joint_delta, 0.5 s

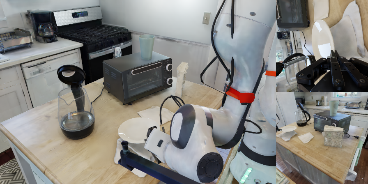R joints 13 2 45 -159 -81 118 65, 341 186 84, 75 -43 -50, -45 22 -87, 4. Camera 35 673 611, 51 -71 -48, -81 -59 0

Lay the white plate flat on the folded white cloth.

R537531532478497481571496
